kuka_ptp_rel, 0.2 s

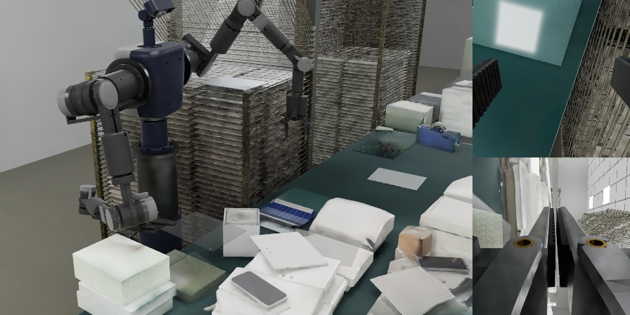R joints -76 82 -51 -94 -75 137 16, 203 -280 136, 100 3 0, 0 0 100, 2. L joints -52 100 109 -103 151 46 121, 461 408 260, 1 -2 -100, -100 2 -1, 75. Camera 943 -1677 951, -32 88 -34, 94 34 0

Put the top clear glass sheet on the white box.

R: PTP_REL {A1 1.14, A2 0.22, A3 -0.20, A4 -1.26, A5 0.09, A6 -0.71, A7 -1.25}
R: GRIP(0.0)
